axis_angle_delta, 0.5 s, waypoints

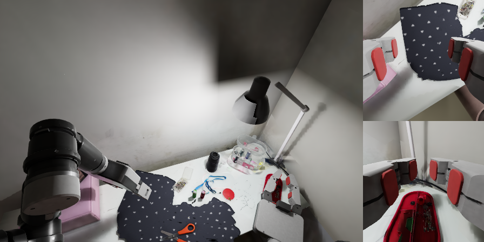R 415 -444 82, 88 -47 3, -47 -88 -2, 30. L 339 168 134, 20 -7 -98, -37 -93 -1, 105. Base. Camera 77 -1 757, 69 -2 -72, -1 -100 1

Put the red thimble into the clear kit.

right position: -0.3 0.4 -1.3; rotation: 0.38 0.92 0.04 5.6; gripper: 3.0
left position: -0.1 0.1 -0.1; rotation: 0.84 0.53 -0.13 0.1; gripper: 10.5
base: 0.0 0.0 0.0
